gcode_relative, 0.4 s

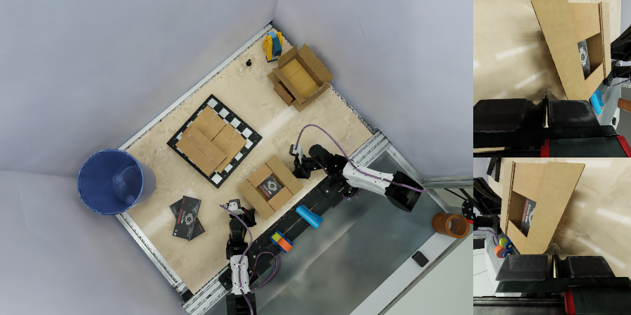R 157 -147 30, 38 70 -60, 39 -71 -59, 0. L 159 95 18, 37 -67 -65, -37 -74 56, 0. Camera 276 84 1353, 8 -7 -99, -66 -75 0

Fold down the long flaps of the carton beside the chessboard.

T1 G91 G1 X-1.6 Y1.4 Z-0.9 A0.1 B0.5 C0.1 S0.0
T2 G91 G1 X-0.1 Y1.2 Z0.1 A0.3 B0.4 C1.0 S0.0
